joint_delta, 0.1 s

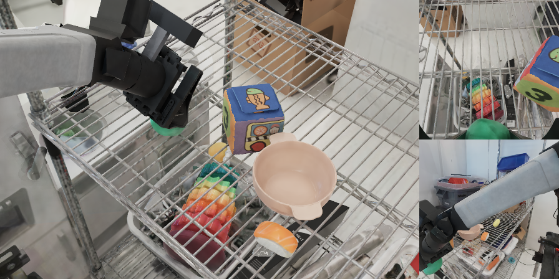R joints 23 153 120 -16 17 19, 584 214 38, 70 -2 -72, -3 -100 -1, 54. Camera 235 -228 605, 47 47 -75, 71 -71 0

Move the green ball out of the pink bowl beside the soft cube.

R505507512502501506494
